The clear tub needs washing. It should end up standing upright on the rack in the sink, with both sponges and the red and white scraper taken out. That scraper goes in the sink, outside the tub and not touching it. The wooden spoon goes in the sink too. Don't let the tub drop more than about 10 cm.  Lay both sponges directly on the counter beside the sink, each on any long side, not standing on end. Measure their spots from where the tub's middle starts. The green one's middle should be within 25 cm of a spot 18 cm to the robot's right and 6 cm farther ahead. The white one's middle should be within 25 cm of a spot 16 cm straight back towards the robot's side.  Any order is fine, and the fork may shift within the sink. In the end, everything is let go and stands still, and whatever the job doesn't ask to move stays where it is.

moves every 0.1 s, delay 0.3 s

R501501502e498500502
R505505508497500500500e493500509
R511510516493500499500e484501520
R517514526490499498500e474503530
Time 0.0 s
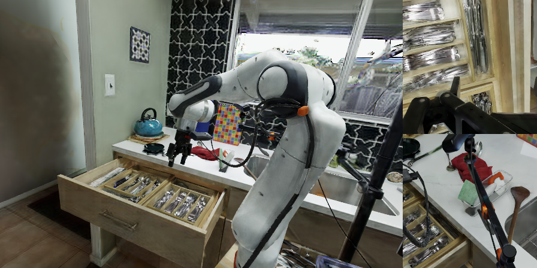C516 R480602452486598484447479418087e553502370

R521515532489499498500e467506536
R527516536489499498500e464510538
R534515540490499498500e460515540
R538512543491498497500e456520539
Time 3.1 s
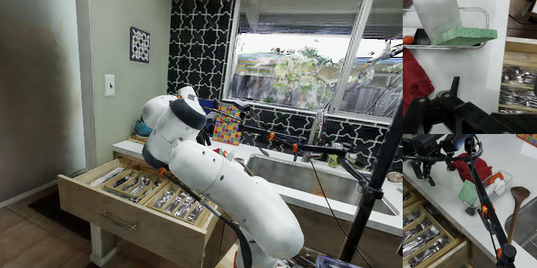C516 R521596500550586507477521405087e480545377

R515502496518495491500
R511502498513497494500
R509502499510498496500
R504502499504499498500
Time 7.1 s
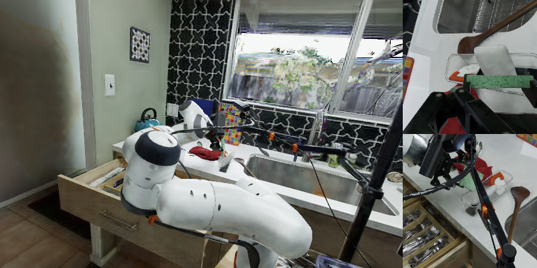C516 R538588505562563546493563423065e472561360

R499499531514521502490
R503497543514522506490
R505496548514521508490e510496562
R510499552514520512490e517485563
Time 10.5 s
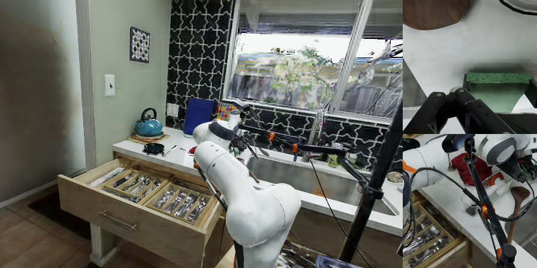C516 R573625574521590539411500546065e517567437

R500499500500500500523
R500499500500500500523
R500498500500500500523
R500498500500500500517
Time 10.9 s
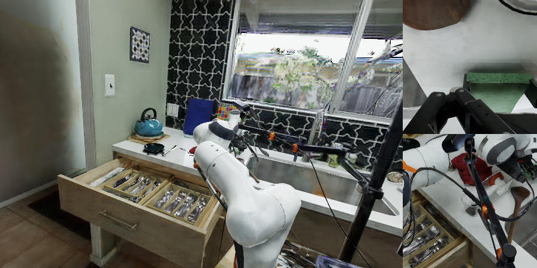C516 R573625574521590539411500546065e517567437

R498489496500500500509
R496480491
R494478489499503499500
R495483490499506498500
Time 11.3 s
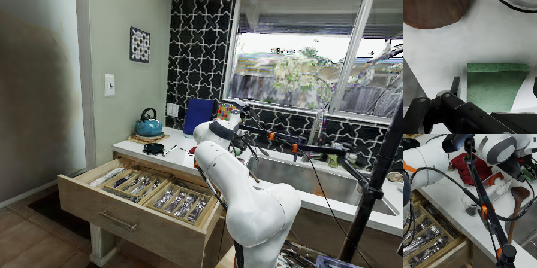C516 R573624574521589539411500546087e516565436

R500487489498516494500
R503485484497524491500
R502481476496530489495
R503481470497533490495
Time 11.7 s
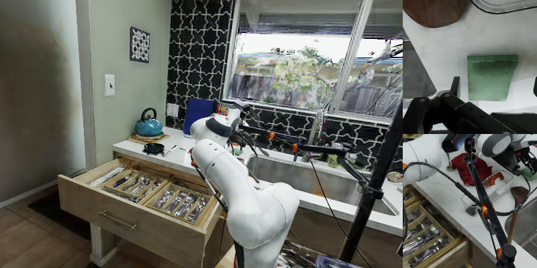C516 R572616570527589536417503556087e513564434

R508483464498534491489
R508485462499534492494
R507488459500534493489
R506490458502534494495
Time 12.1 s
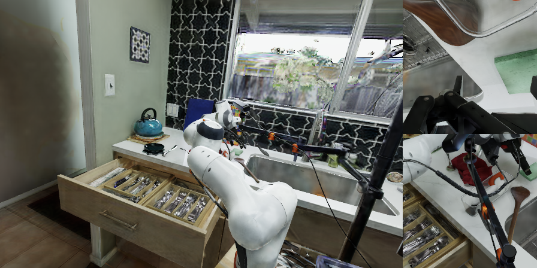C516 R573608557551585513453515587081e509567433

R506493458503534496488
R505496460504534497493
R504498463505534498488
R503500467506533499495
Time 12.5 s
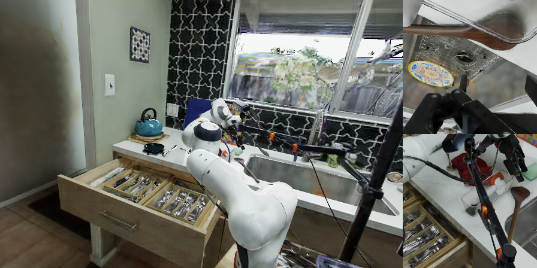C516 R576604538557581486503515599070e510568433

R502502471507533501489
R502504476509533503494
R503505481509533504491
R503507485510532505500
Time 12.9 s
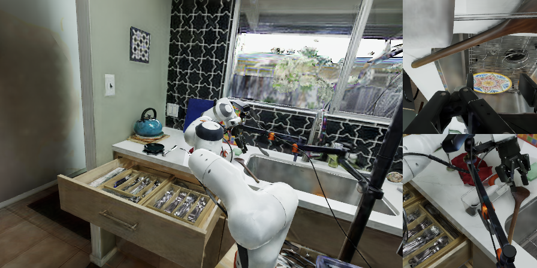C516 R578604525548582468546508589058e512567434

R501508491510531505500
R501509494510530506500
R500508498508526505500
R500507500507522505500
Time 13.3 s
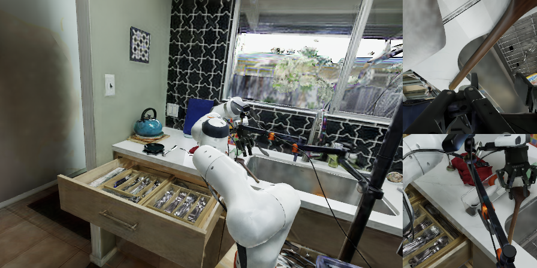C516 R579606516523590462585501552049e518563436

R498507502504515503500
R498508502503510503500
R499513502501504501500
R499518501
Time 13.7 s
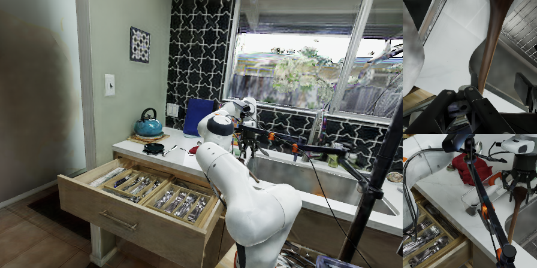C516 R580609515504594466597504522049e520561437

R500513501
R500506501
R500499502
R501498502
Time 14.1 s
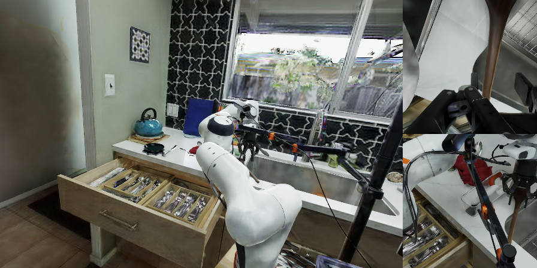C516 R579614515502594466598504519049e520562437

hold
hold
hold
hold
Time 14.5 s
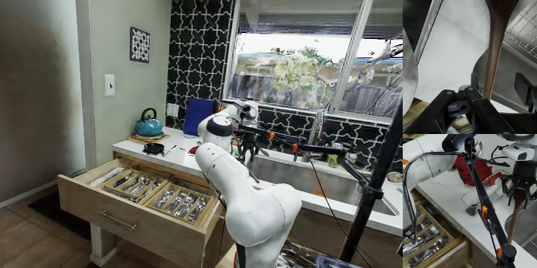C516 R579614515502594467598504519049e519563437

hold
R501510498500501500500
R502519497501502499500
R503523495501501499491
R500519494501500499491
R498513494500500500488
R500512495
R501508497
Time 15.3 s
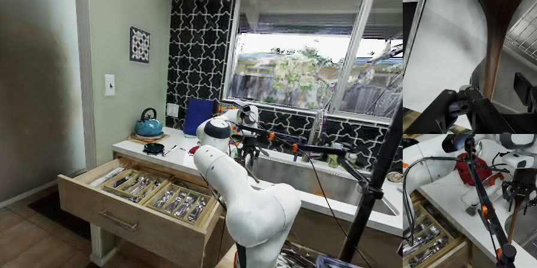C516 R580622514503594467598503517040e517566437

R501503499
R499499499501500500464
R499499499501500500464
R499500499500500500466
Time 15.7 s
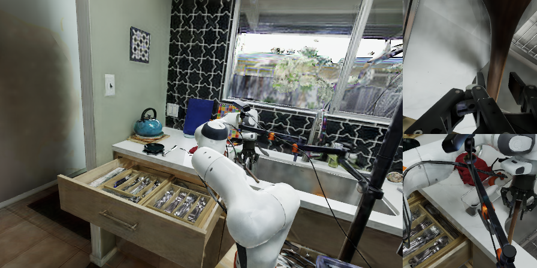C516 R580625512503594467598503517035e515567436

R499500499500499500475
R500500499500500500483
R500500499500500500483
R500500499500500500483
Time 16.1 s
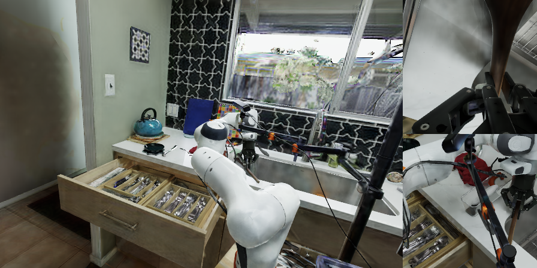C516 R580625512503594467598503517016e515567436

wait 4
R500490500
R500481500
R502480500501496499490
R505486499501493498490
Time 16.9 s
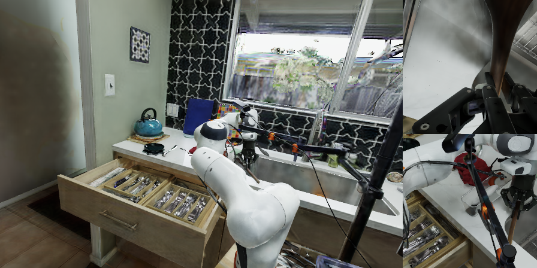C516 R580624512503594467598503517016e514567436

R521493495503486495490
R534492491504480494490
R547493486505476494490
R551496487505474494490
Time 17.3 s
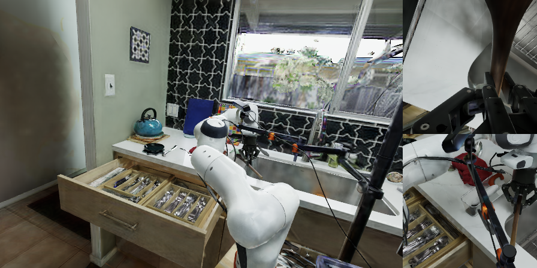C516 R583618512509595470596500529016e513565434

R552501489504473493490
R547504492503474493490
R542508496502474492490e490504494
R540512499501473492490e493501495
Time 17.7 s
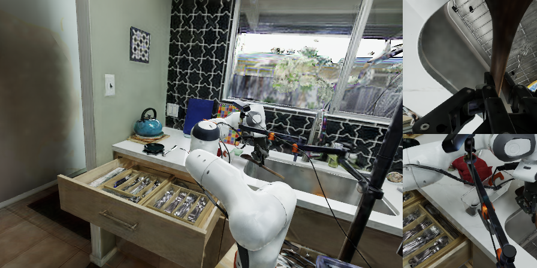C516 R604616507526595483578490562016e507568431

R535517502500473493490
R533518504499474494490
R533521507497474494490
R534524509496474494490
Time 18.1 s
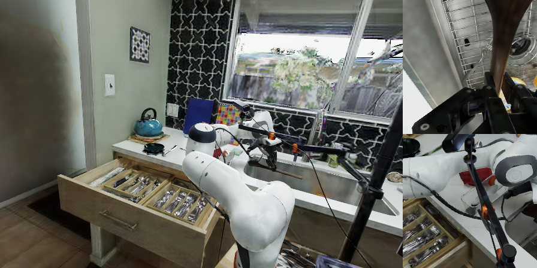C516 R621620506540591496546483587016e504570430

R535527511495473496490e519499512
R536529510494474497490e525496515
R539531512493474499490
R541532513492474500490
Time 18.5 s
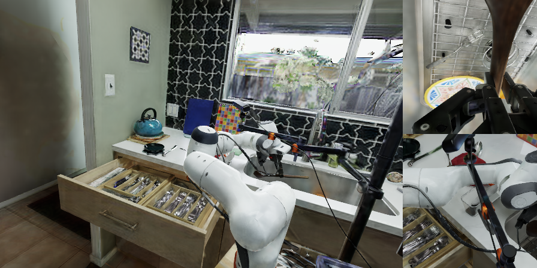C516 R634631508547588507507488599016e508572433

R544537511491475502490
R544538510490475503490
R540540509489476504490
R538543507489477505490
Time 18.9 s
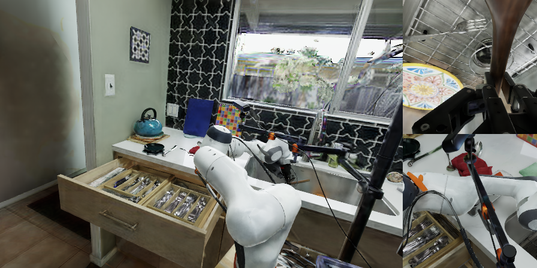C516 R650645511543590512469502595016e523573440

R526542505490480505490
R518537504492483504490
R506528504496489502490e522506501
R502524502498495501490e514504500
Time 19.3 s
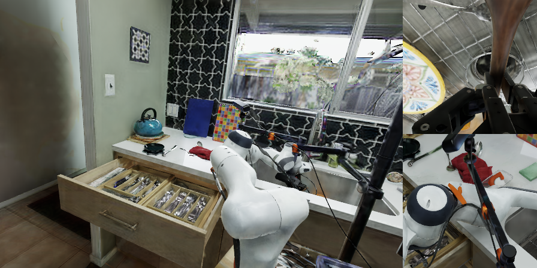C516 R665663512533594510438513578016e541577445

R502519501
R503516501
R503509501
R502504501
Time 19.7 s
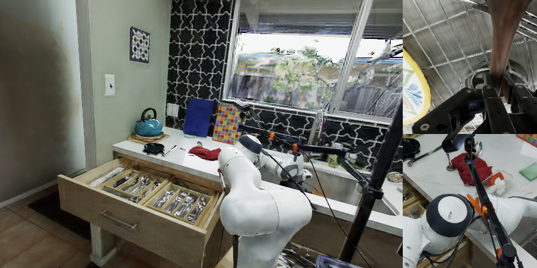C516 R665674513529595509430515570016e549581446

hold
hold
hold
hold
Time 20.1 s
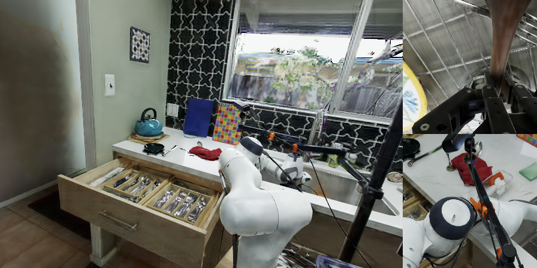C516 R666676513530595509430515570016e551582446

hold
hold
hold
hold
hold
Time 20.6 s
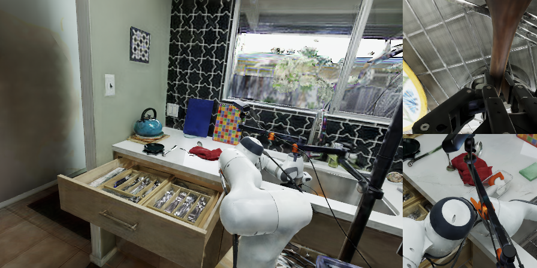C516 R666676513530595509430515570016e551582446

hold
R500499500500500500528
R500499500500500500528
R500499500500500500528
R499500500500500500521
R492490498500500500512e494485499
R486480495e485477499
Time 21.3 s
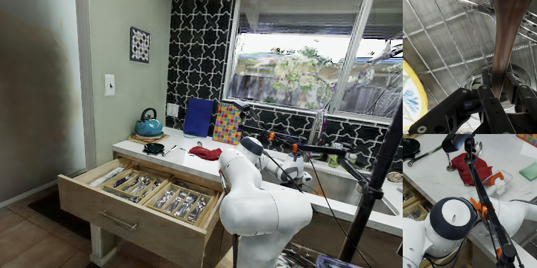C516 R666676513530595509430515570032e550581446

R478468492498495495500
R476465490495489489500
R470458490493485485500
R466449490492483484500
